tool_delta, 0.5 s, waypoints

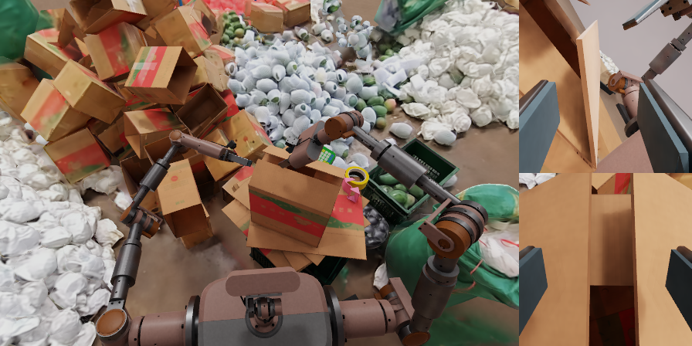R 84 797 609, -52 82 23, 40 1 91, 59. L -53 848 626, 91 1 -41, -23 -82 -52, 38. Camera 1940, -1 83 57, 100 1 0

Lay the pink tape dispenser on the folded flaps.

R500499500500500500501 L503504495500500500512
